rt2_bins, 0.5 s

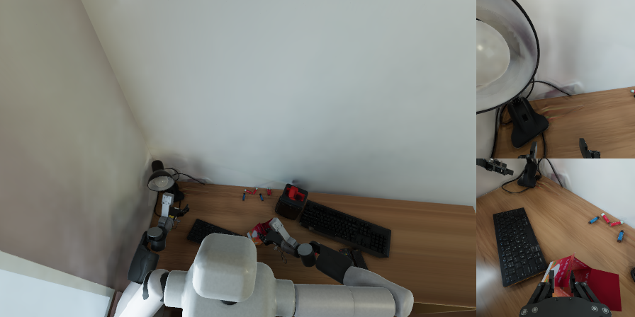R 305 -123 122, 47 66 -60, 77 -63 -10, 22. L 401 293 127, 81 -10 -58, -13 -99 0, 70. Camera -89 -8 1362, 54 2 -84, 9 -100 3

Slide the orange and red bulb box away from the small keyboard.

0 126 134 130 134 121 112 176 128 128 128 128 128 128 0
